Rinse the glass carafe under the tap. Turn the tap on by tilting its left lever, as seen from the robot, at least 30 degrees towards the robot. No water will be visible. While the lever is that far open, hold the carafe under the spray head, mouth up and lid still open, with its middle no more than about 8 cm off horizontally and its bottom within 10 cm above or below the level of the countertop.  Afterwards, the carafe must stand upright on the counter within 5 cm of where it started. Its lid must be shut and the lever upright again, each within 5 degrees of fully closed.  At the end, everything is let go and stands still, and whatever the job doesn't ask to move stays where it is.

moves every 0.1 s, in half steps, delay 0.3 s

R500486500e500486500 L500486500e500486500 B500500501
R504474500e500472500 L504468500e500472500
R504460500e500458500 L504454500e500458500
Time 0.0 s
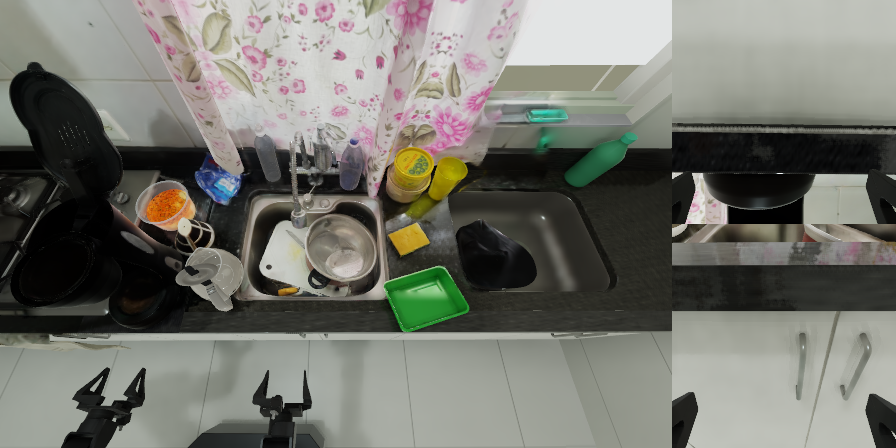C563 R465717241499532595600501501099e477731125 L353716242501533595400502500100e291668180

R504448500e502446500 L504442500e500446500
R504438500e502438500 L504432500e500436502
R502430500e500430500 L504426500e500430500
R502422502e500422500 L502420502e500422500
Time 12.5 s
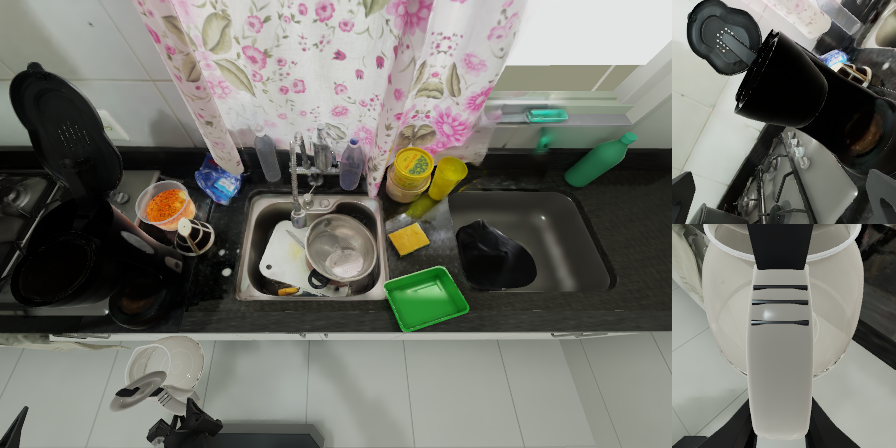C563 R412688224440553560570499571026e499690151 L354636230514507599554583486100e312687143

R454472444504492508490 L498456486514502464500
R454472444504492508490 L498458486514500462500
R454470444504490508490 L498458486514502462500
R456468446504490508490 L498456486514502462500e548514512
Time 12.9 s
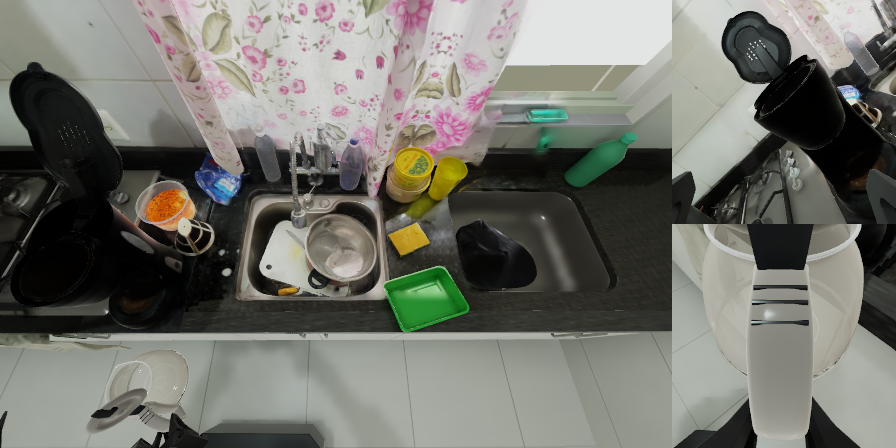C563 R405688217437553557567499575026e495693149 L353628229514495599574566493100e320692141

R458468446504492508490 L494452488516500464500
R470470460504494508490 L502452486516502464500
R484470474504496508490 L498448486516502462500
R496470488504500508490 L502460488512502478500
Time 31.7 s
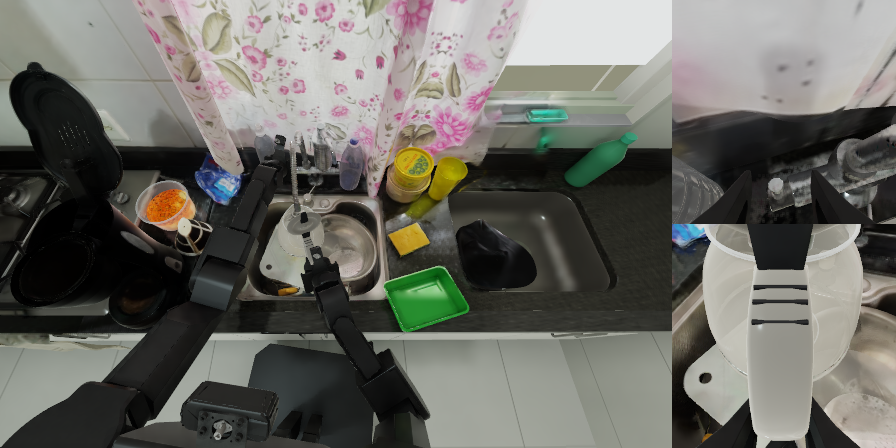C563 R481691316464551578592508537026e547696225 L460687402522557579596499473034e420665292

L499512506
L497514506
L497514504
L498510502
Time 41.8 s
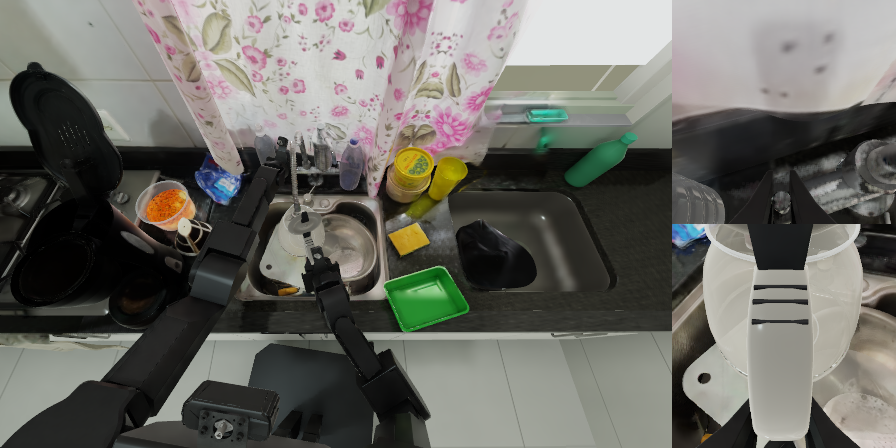C563 R482691316464551579593508537026e547696225 L460691405521558579596501473014e420661295

L506500497
L504500497
hold
hold
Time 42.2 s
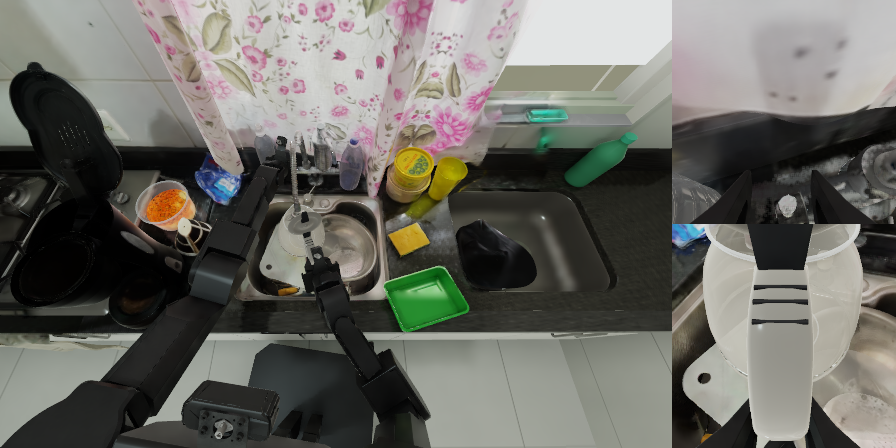C563 R482691316464551579593508537026e547696225 L459691405521558579597501474034e420661295

hold
L502486500
L500472500
L500460500
L502454500
L497456476
L490456455
R494492497494500515490 L482460440
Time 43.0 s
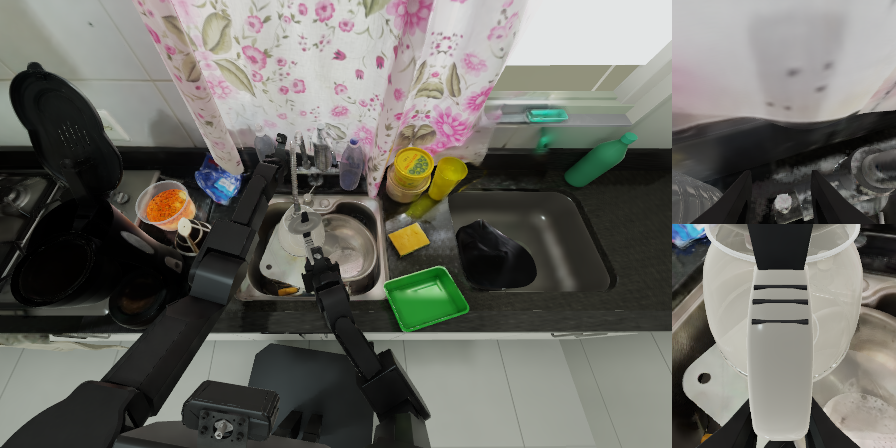C563 R482691316464551579593508537026e547696225 L460687405521559578596501473034e420662294

R487486496490502530490 L474462439
R496486499495504521490 L481462464508500499500
R489488493491502523490 L483454466508500499500
R482494488484500532490 L479456452
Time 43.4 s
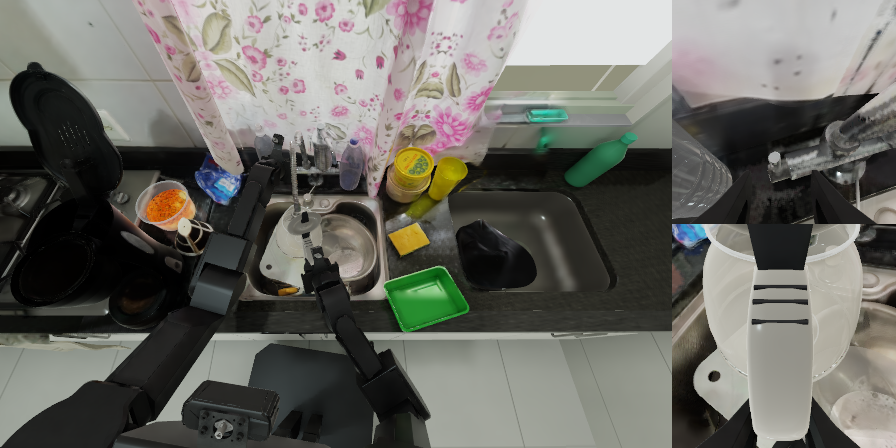C563 R480691315460551576591514538026e547696225 L458682396521560577596500473034e418669289

R482494488485502536490 L474446443518498496500
R484496486485502536490 L472444445529496494500
R490502487487502524490 L478460459524496497500
R488508489492504515490 L478458459520498499500e475522467
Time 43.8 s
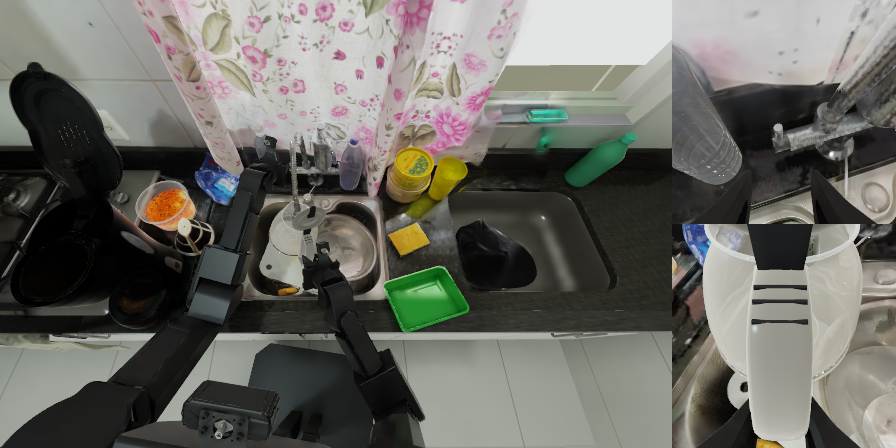C563 R478687316451547574587534536026e544697224 L455674388522557579596500473034e415675283

R482512488492502517490 L476450453520498497500e473522465
R476518483489500520490 L472444443522498499500
R484522488489500512490 L488468459514498498500
R485528490493500505490 L486462459514498498500
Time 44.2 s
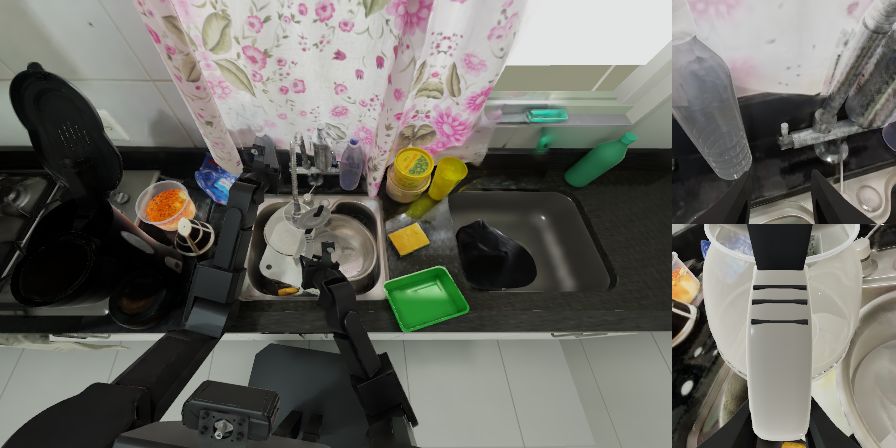C563 R476686315445542572581549533026e540699221 L451666379522544587597500476034e412682275

R480536489493500505490 L479452452518498498500
R472544484491500505490 L472446441522496499500
R476540483490500503490 L477466461514496500500
R474532483492498499490 L481462462514498498500
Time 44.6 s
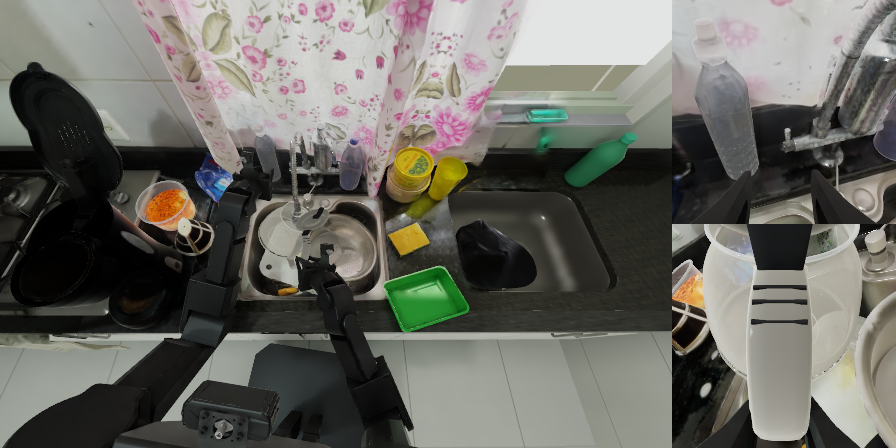C563 R473686314442539571577554533026e538700219 L449658371522534591597500476034e409686270

R467524482494500499490 L478454455518498498500
R461524481 L472448441520496497500
R467524480494498501490 L480466458512498498500
R463518479499498490490 L483462460514498500500
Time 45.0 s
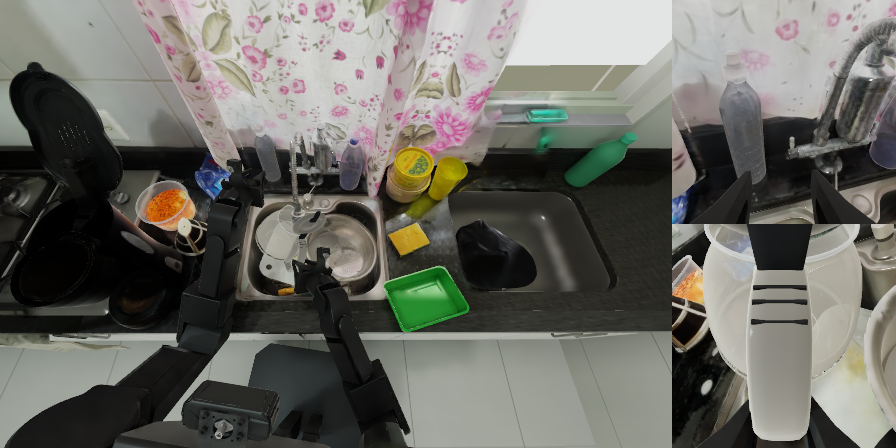C563 R470689312442540571577555532026e535700217 L445651363521524595597501478034e406689265

R454510476501500480490 L477456453518496500500
R433498469502496482490 L472450439520496497500
R444492473503494492490 L480466458514498498500
R461494479501488494490e502494516 L481462460514498500500
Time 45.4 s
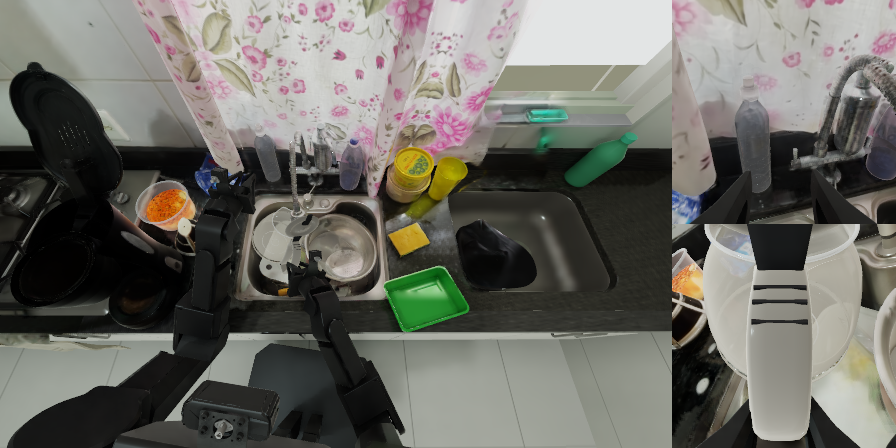C563 R466691311446542573581550531026e532701217 L442643355521514597598501479034e404691260

R474500483503484490490e520492526 L477458453516496498500
R472494488508480487490 L474448441520496497500
R483494494505488491490 L482466458514498498500
R483498496503486492490 L482464458514498500500
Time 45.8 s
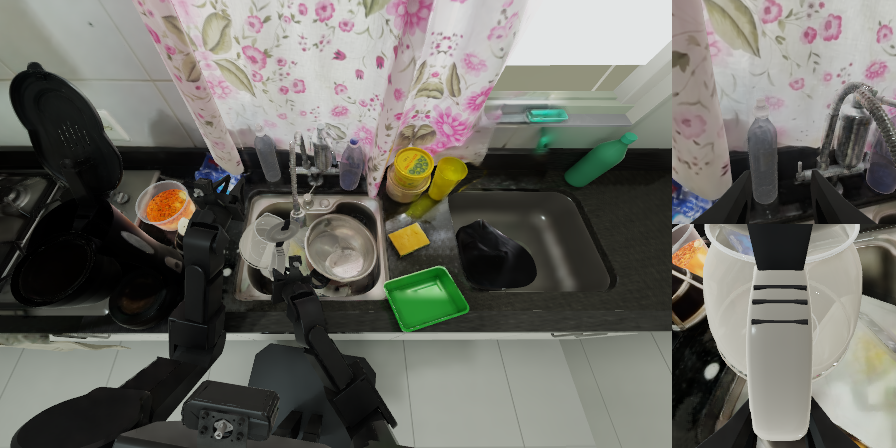C563 R457690306446546570583542536026e528701220 L438635347519503598598501481034e402693256

R483500496507482489490 L477458451516496498500
R481500496506478487490 L474448441520496497500
R490510497501486492490 L483464460514498500500
R488512500503486492490 L483466460514498500500
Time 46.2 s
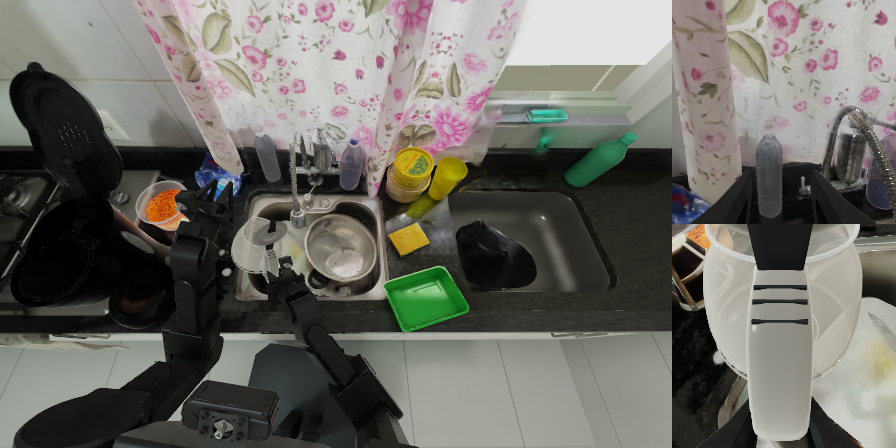C563 R453689305441546566581535547026e532700224 L434628338518493598598501482034e401694252

R482516498503482490490 L479460450516496498500
R480514501504478487490 L476450439520496497500
R490514501501488490490 L484464458514498498500
R490516501501488492490 L482466458514498498500
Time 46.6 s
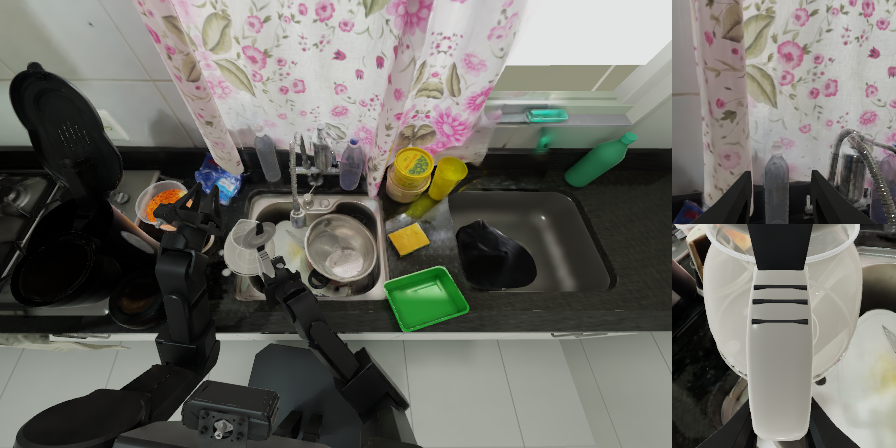C563 R450688303436546561576528559026e535698229 L431621330516482597599501484034e399695249

R484516498503482492490 L481458450516498498500
R480514501505478489490 L476450439520498497500
R491514505503488492490 L486464457514498498500
R486516504505484491490 L493486481
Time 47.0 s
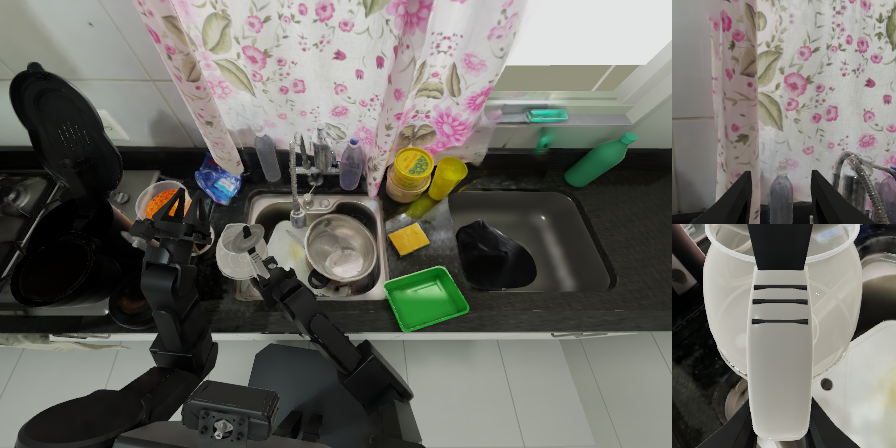C563 R447688302431547555569521569026e538696234 L427613322513472595599500486034e398695247

R476518499507472489490 L499498496
R470516504508466487490
R471518510510468487490
R473520510509468489490
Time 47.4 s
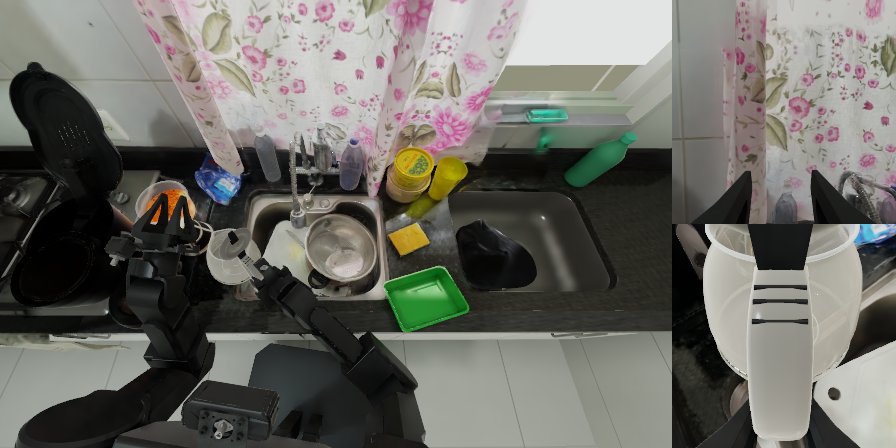C563 R443688301425548546558513580026e540693240 L425607316512464593599500487034e396695246

R473524510505468491490
R486522514501484494490
R496530517497496496490
R495532507
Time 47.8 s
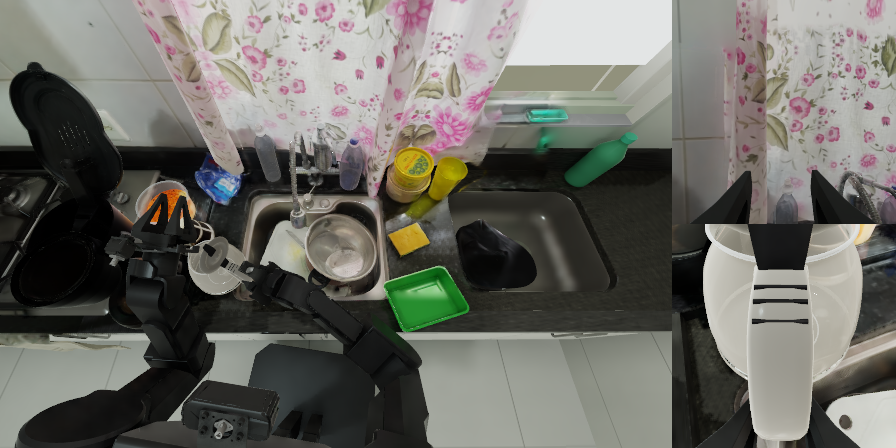C563 R436688299418549529535502594026e542687251 L424607316512464593599500487034e396695246

R497534506496498497490
R497530506
R497524508497500496490
R499522508
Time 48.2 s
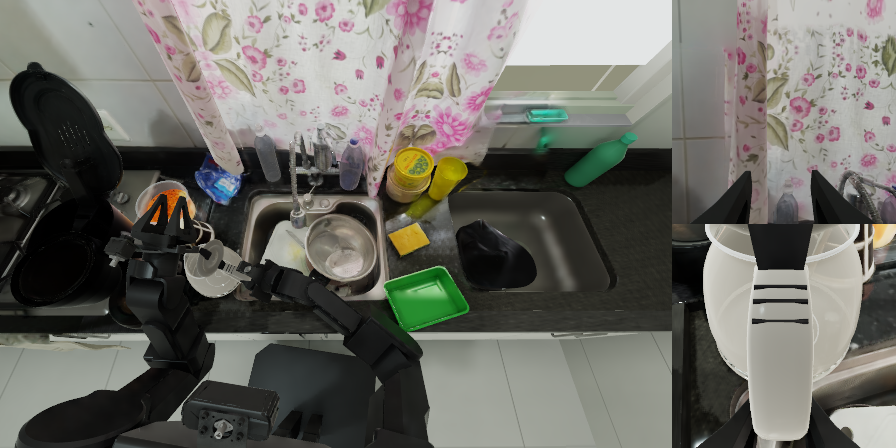C563 R434691300416549525528500596026e543684255 L424608315512464593599500487034e396695246

R499522508
R501524508
R501520508
R501516506
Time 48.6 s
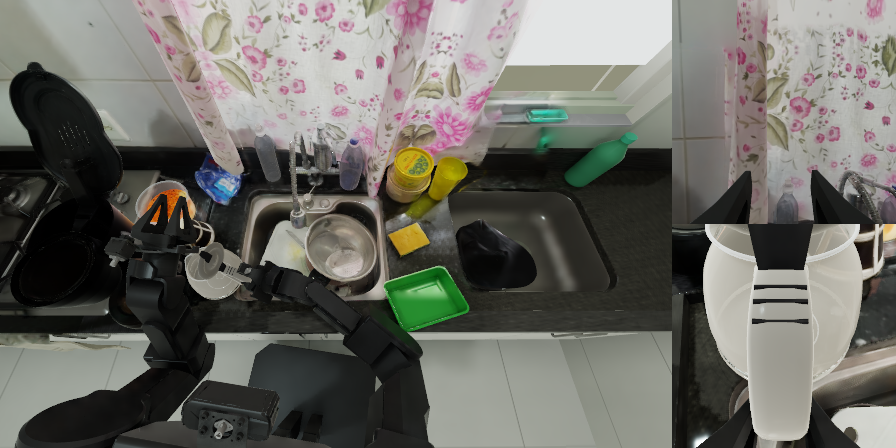C563 R433694300416549523527500596026e542684255 L424608315512464593599500487034e396695246

R501514506
R501512504
R501512506
R501512506
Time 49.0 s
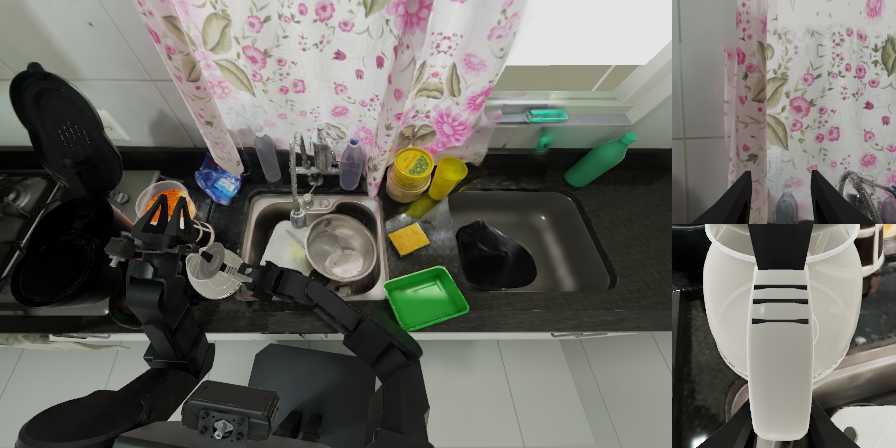C563 R433695301416550523527500596026e542684255 L424608315512464593599500487034e396695246

R499510504
R498506502
R500506502
R502506500
R502506500
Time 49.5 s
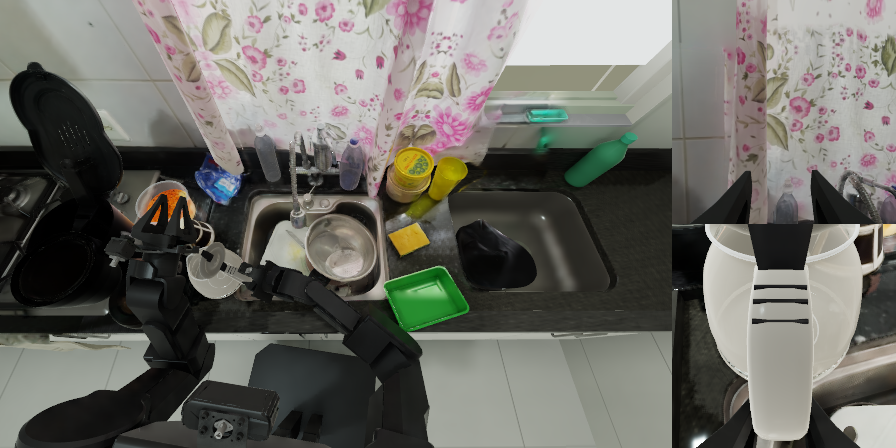C563 R433695301416550523527500596026e542684255 L424608315512464593599500487034e396695246

R502506500
R502504502
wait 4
R502502500500500500521
R502502500500500500521
R502502500500500498518
R499496496
R499494496
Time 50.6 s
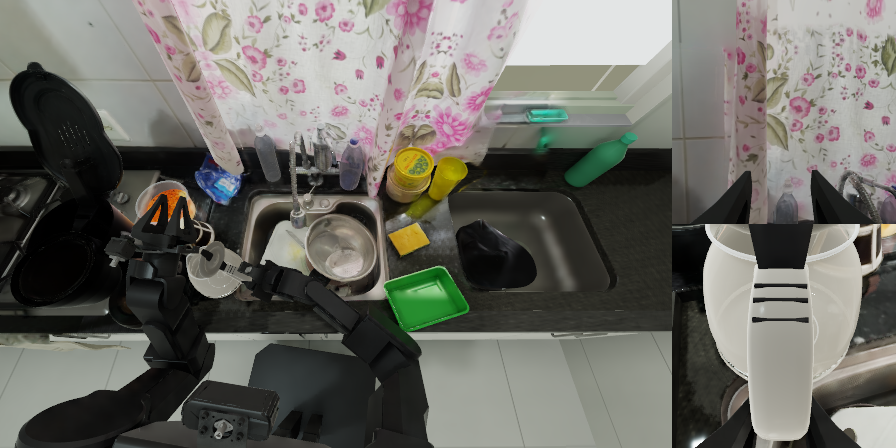C563 R433696302417550524527500596034e542684255 L424608315512464593599500487034e396695246

R499494496
R497492496
R497492496
R500494498
R498462498
R496430499500500498500
R490400501502500500500
R481384507504498501500
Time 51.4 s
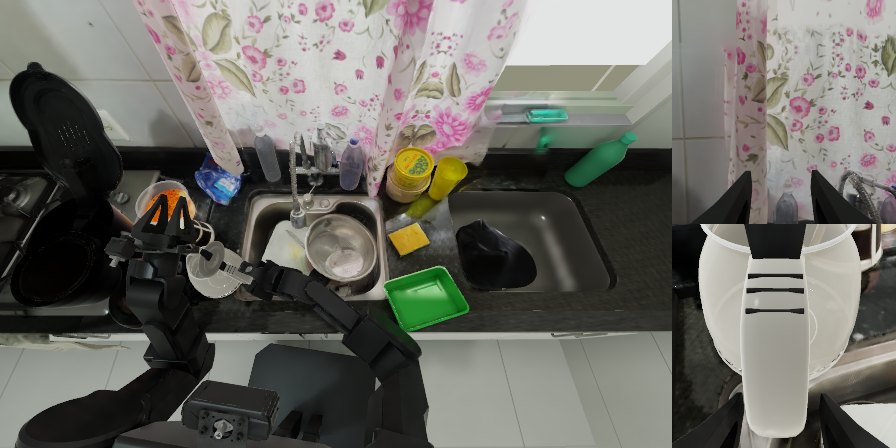C563 R434697301418552523528500596044e542684256 L424608315512464593599500487034e396695246

R469386508504496501500
R463396509504498497500
R453414512
R447424511504496501500
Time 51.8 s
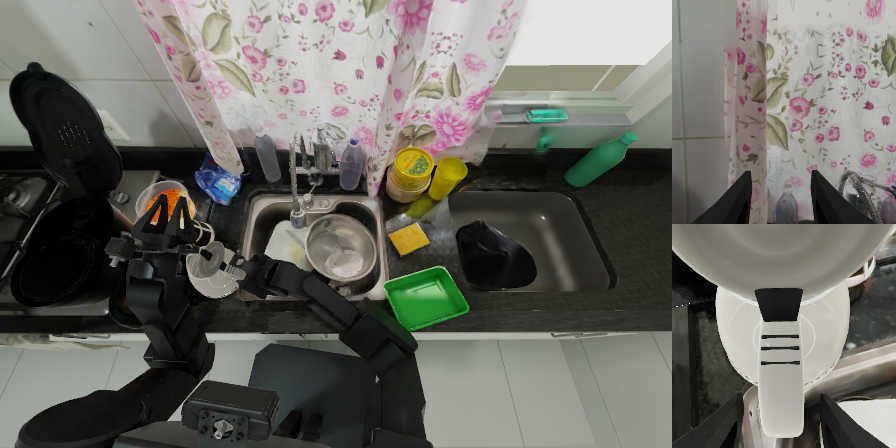C563 R433684301420556522528502596044e538681260 L424608315512464593599500487034e396695246

R447456513
R447476523
R449502525e464464535
R451510525e470462534
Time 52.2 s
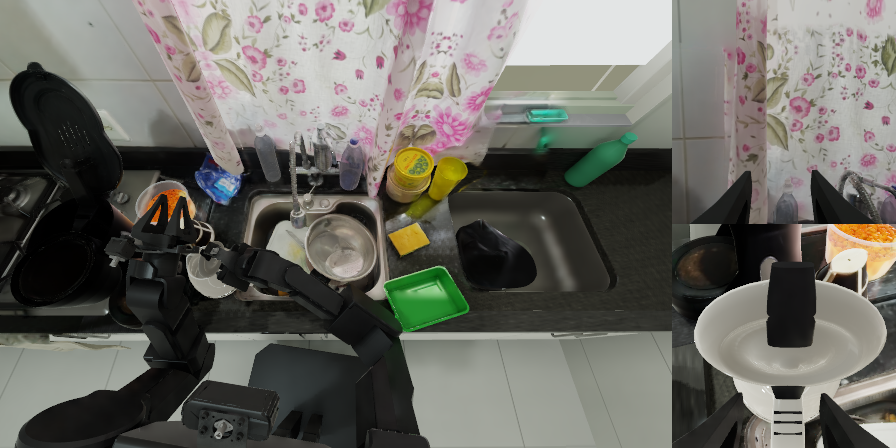C563 R424669303421557522527500596044e529676268 L424608315512464593599500487034e396695246

R472510516501500494500
R474514514
R473518512
R474520514e486476518
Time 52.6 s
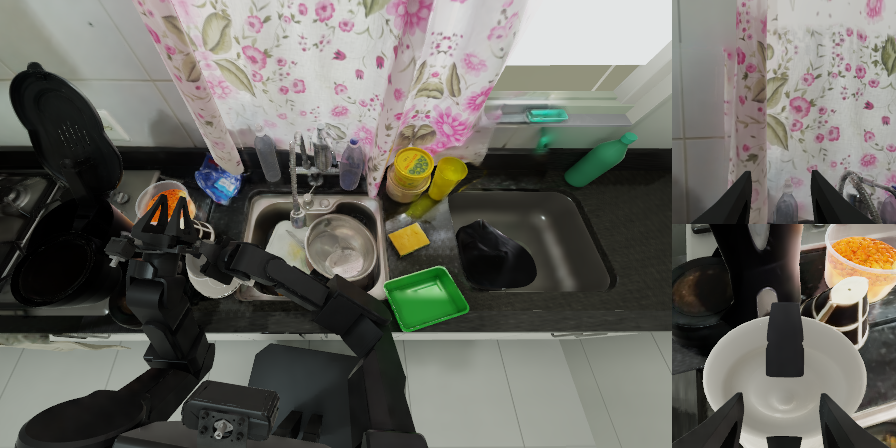C563 R415668306421556523527500596044e523672273 L424608315512464593599500487034e396695246

R481512511e495472521
R489510511
R491512511
R489516508
